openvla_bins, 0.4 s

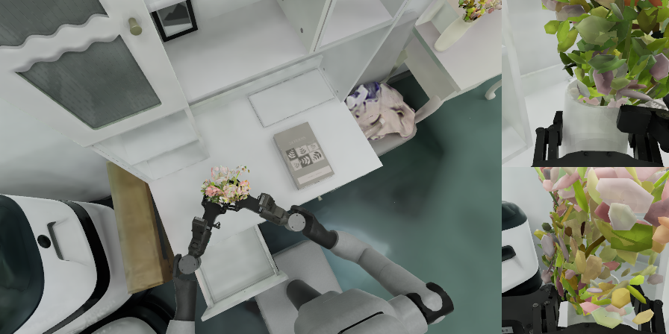R -86 87 945, -91 -41 1, 40 -88 26, 72. L -111 91 983, 35 -90 26, 94 34 -9, 62. Camera 1200, 1 -27 -96

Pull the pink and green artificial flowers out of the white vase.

116 121 122 129 128 128 254 128 128 128 128 128 128 74
